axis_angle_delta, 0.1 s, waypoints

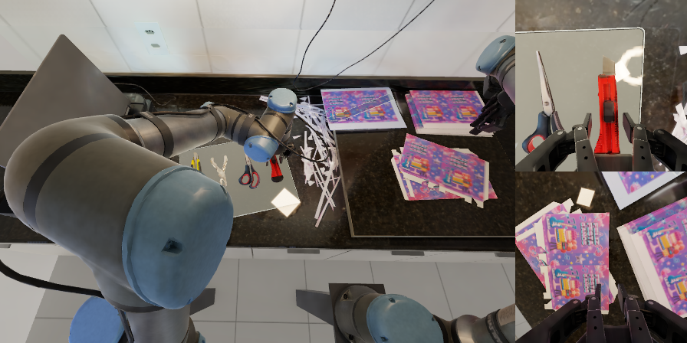R 541 -711 175, -1 0 -100, 91 -42 -1, 28. L 487 -64 23, -1 0 -100, 22 -98 0, 51. Camera 77 -9 771, 44 0 -90, 2 -100 0

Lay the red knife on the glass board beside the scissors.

right position: 0.0 0.0 0.0; rotation: -0.35 -0.80 0.49 0.2
left position: 0.0 0.0 1.1; rotation: -0.31 0.61 0.73 0.2; gripper: 5.1
